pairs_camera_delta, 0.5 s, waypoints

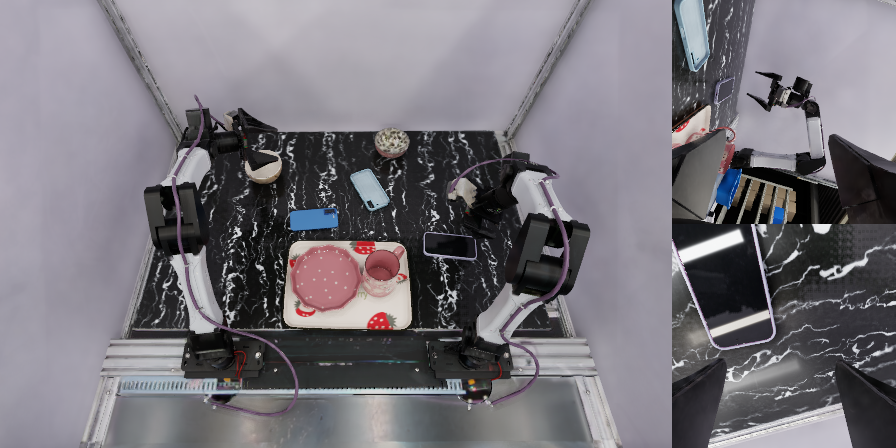R 389 -7 1013, -32 31 90, 28 -88 40, 87. L -171 -217 991, 92 -22 34, 9 -70 -71, 87. Camera 976, -1 -50 -87

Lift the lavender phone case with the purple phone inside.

R: position x=+2 y=+36 z=+0 rotation rx=-4.9 ry=-11.1 rz=-4.3 grip=+1 | L: grip=+1
